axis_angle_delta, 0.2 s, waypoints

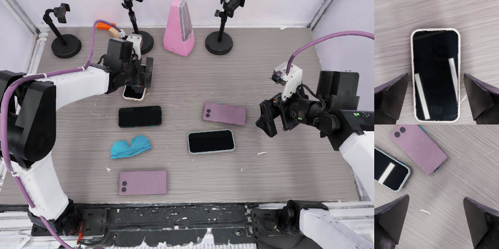R 281 -257 143, 55 42 -72, 59 -81 -2, 85. L 478 161 31, 67 -11 -73, -17 -99 -1, 86. Camera 15 -13 709, 38 -1 -92, 0 -100 1

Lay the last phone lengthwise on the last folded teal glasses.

right position: 0.2 -0.1 0.2; rotation: -0.26 -0.94 -0.20 0.6; gripper: 8.6
left position: 0.2 0.0 -1.0; rotation: -0.36 0.93 0.00 0.6; gripper: 8.6
